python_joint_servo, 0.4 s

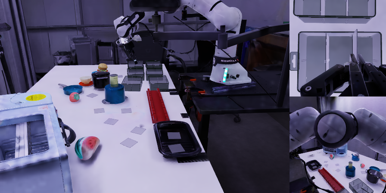R joints -33 60 -12 -66 -4 112 -43, 484 -497 69, -36 -3 -93, -9 100 0, 7. Camera 500 1313 534, -4 -92 -38, -100 5 0
arm.servo_j([-0.579, 1.055, -0.203, -1.152, -0.075, 1.951, -0.749])
arm.gripper.move(0.007)

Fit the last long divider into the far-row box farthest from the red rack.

arm.servo_j([-0.579, 1.064, -0.204, -1.134, -0.074, 1.944, -0.745])
arm.gripper.move(0.000)
